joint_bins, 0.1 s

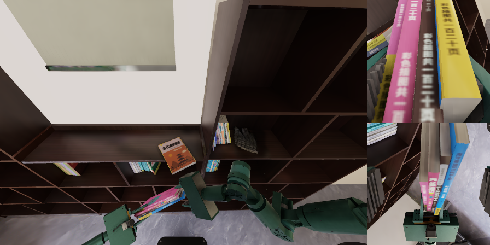R joints -78 97 46 -122 5 100 117, 261 5 512, 25 51 -82, -74 -45 -50, 67. L joints 109 74 -47 -74 -6 -37 36, 232 175 392, 54 -84 -7, -75 -44 -50, 37. Torso joints 395. Base. Camera 57 -2 1116, 75 0 -66, 0 -100 1

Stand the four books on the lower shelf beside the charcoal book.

129 125 126 138 129 117 130 218 128 128 128 128 128 128 128 0 128 128 128 128
